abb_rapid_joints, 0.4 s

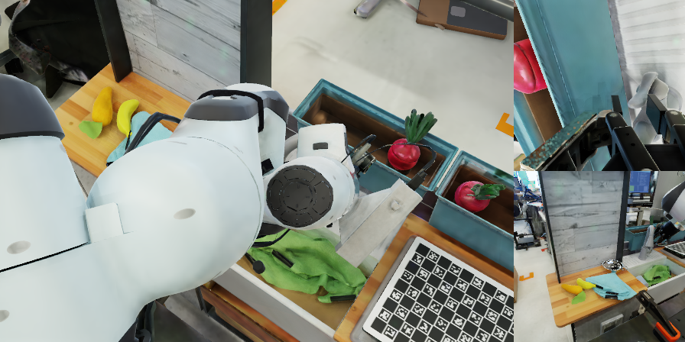R joints -51 65 35 -102 19 190 -143, 687 -250 106, 60 6 -80, -79 18 -59, 28. Camera 235 -401 876, 42 32 -85, 60 -80 0
MoveAbsJ [-51.5,65.2,34.6,-101.8,18.9,190.3,-143.0], vmax, fine, tool0;
g_MoveTo 27.8;

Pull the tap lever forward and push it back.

MoveAbsJ [-49.3,64.0,32.6,-100.5,20.5,187.7,-140.7], vmax, fine, tool0;
g_MoveTo 28.3;
